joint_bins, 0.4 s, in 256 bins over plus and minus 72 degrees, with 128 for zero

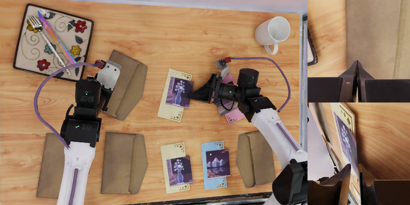R joints 8 135 90 -14 -53 36, 454 -95 17, 19 83 -52, -13 -50 -85, 15. L joints -7 114 80 -21 11 13, 470 225 56, 54 -25 -80, -40 -92 2, 0. Camera 448 204 857, -2 -18 -98, 1 -98 18

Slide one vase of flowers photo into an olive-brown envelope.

128 128 129 127 128 128 0 128 128 127 129 128 128 0
